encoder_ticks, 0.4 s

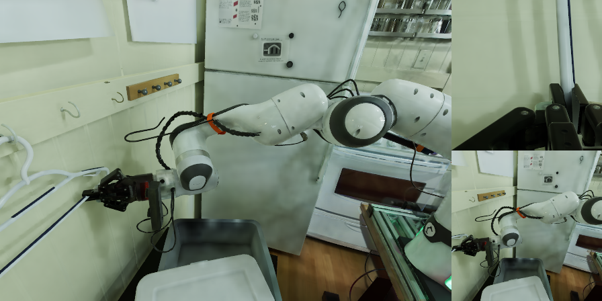R joints -6 71 22 -56 122 141 -63, 924 189 11, 81 59 1, 0 -3 100, 10. Camera 484 542 395, 20 -87 -45, -96 -26 6
1979,2858,2303,1416,3435,3652,1335,10

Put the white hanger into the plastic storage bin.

1945,2799,2307,1356,3421,3646,1353,0
